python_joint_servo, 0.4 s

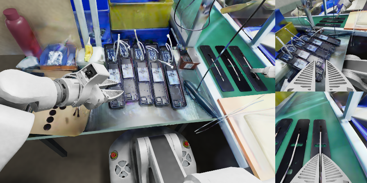R joints -84 -69 14 -82 59 -44 15, 546 -620 27, 67 -3 -75, -5 -100 0, 4. L joints 111 58 -52 -147 -35 47 -56, 382 191 212, 44 -60 -67, -88 -42 -20, 30. Camera 35 212 706, 54 -16 -82, -17 -98 7
right.servo_j([-1.458, -1.209, 0.248, -1.428, 1.034, -0.769, 0.253])
right.gripper.move(0.004)
left.servo_j([1.939, 1.010, -0.907, -2.558, -0.609, 0.819, -0.984])
left.gripper.move(0.030)

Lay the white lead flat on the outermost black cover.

right.servo_j([-1.458, -1.204, 0.250, -1.432, 1.039, -0.773, 0.239])
right.gripper.move(0.026)
left.gripper.move(0.031)
